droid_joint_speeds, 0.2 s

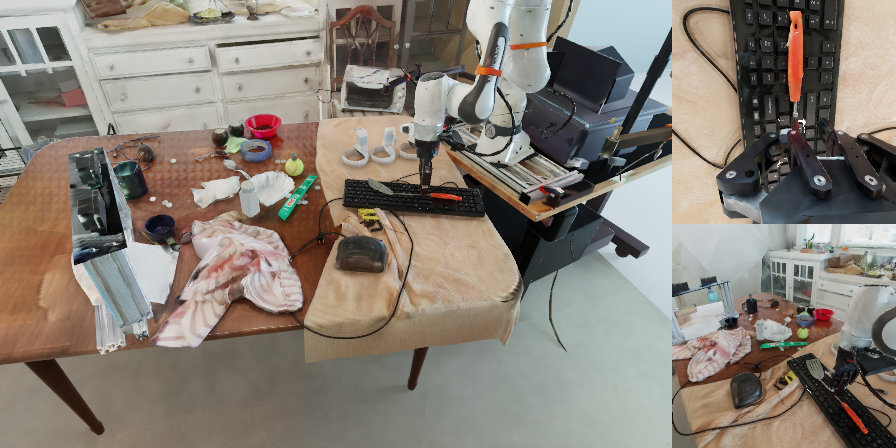R joints -21 6 34 -152 21 162 27, 434 124 65, 7 21 -98, 54 81 21, 26. Camera 1190 938 877, -36 -65 -67, -88 47 1

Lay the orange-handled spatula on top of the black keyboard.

[0.09, -0.74, -0.11, 0.11, 0.24, -0.81, -0.07, 0.69]
